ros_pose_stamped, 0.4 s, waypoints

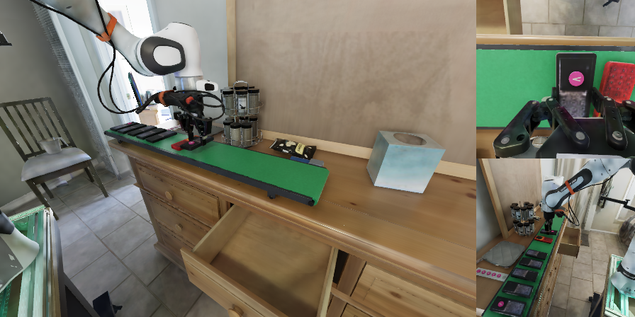R 560 -47 78, -3 -2 -100, -25 97 -1, 53. Camera 250 -611 335, 59 66 -47, 73 -68 -4
pose: {position: {x: 0.5602, y: -0.0475, z: 0.0781}, orientation: {x: 0.127, y: -0.992, z: 0.006, w: 0.015}}
gripper: {position: 0.0535}

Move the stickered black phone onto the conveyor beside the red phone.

pose: {position: {x: 0.5711, y: -0.0459, z: 0.0668}, orientation: {x: 0.122, y: -0.992, z: -0.002, w: 0.002}}
gripper: {position: 0.0133}
